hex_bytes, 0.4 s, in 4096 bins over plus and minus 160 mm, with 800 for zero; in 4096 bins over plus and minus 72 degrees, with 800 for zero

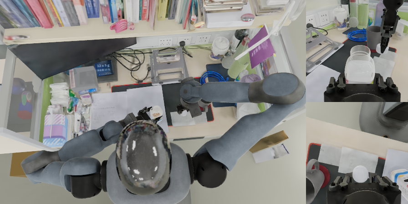R 154 1192 377, -1 100 2, -95 0 -32, 38. L 18 1199 379, 70 53 48, 57 0 -82, 57. Camera 1299, -1 94 34, 100 1 0

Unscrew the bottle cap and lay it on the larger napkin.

8247CDAB57FD80A85FFEE800800800800800800D5D
